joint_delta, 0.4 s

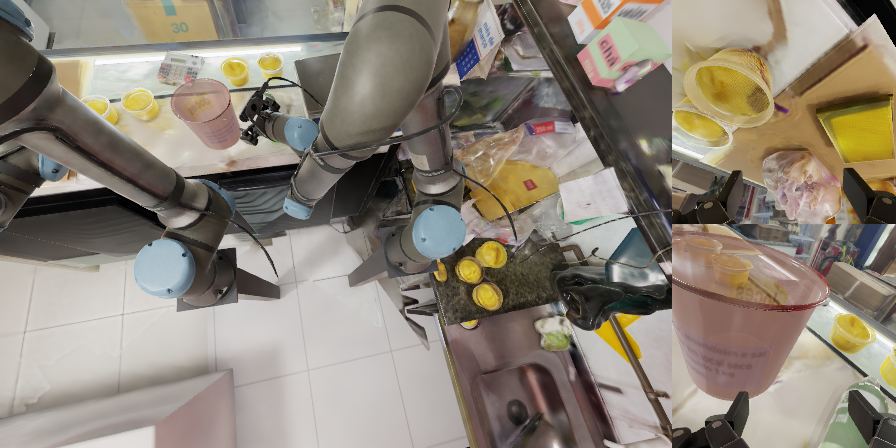R joints -26 -123 -130 38 68 -6, 475 141 85, 68 52 -52, 71 -63 30, 88. L joints -26 -103 -130 0 68 193, 452 709 124, 55 33 -76, -65 74 -15, 88. Camera -116 4 751, 29 -12 -95, -15 -99 8

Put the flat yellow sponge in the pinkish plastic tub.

L455353592636740331499
